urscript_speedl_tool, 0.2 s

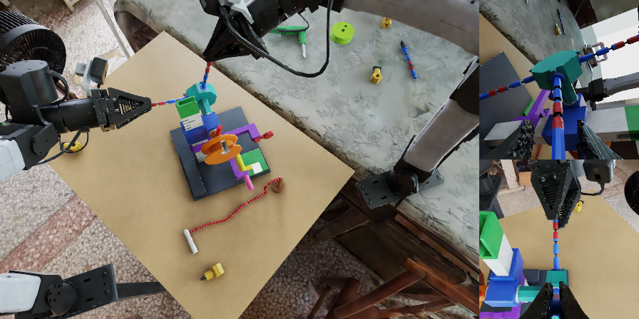R -61 425 372, -82 50 -29, -34 -2 94, 7. L -201 510 321, 90 28 34, 38 -88 -29, 32. Camera 709, -2 93 37, 100 2 0

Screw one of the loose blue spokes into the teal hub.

speedl(in_tool([0.000, 0.000, 0.000, 0.00, 0.00, 0.00]), a=5) # right
rq_move(243) # right
speedl(in_tool([0.002, 0.002, -0.004, 0.02, 0.01, 0.67]), a=5) # left
rq_move(169) # left
